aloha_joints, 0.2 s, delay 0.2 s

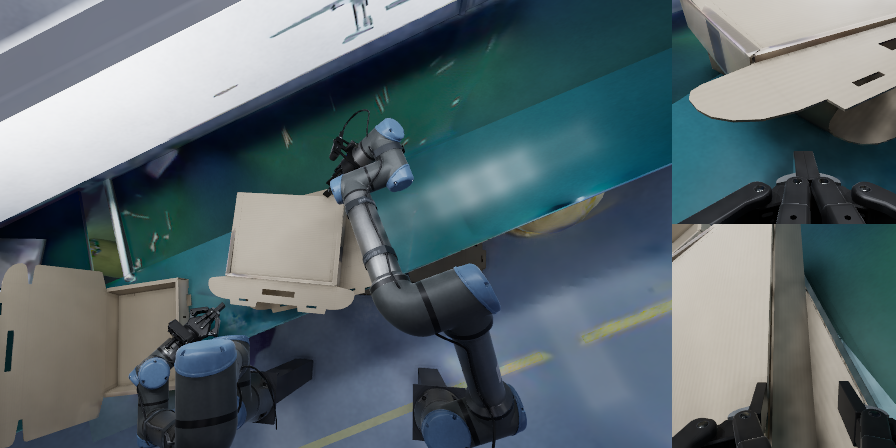R joints -68 -138 -61 -75 141 -56, 687 52 144, -34 70 -64, 86 -5 -50, 50. L joints 8 -71 -150 -101 50 153, 291 404 103, 72 -51 -47, -58 -82 0, 1. Camera 306 -204 1323, 21 18 -96, 5 -98 -18
[0.146, -1.239, -2.620, -1.770, 0.874, 2.670, 0.01, -1.181, -2.403, -1.072, -1.314, 2.455, -0.973, 0.57]

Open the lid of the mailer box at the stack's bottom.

[0.046, -1.202, -2.640, -1.729, 0.797, 2.585, 0.00, -1.181, -2.405, -1.073, -1.317, 2.450, -0.975, 0.57]
